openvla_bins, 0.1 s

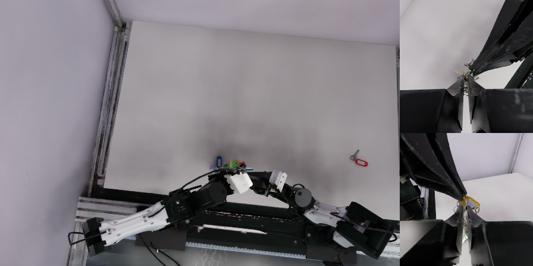R 135 132 1175, -88 -45 -13, 41 -88 23, 1. L 102 125 1153, 69 -44 58, 50 86 6, 3. Camera 1369, 0 -23 -97

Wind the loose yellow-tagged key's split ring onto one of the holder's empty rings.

128 128 128 128 128 128 0 128 128 128 129 130 129 0
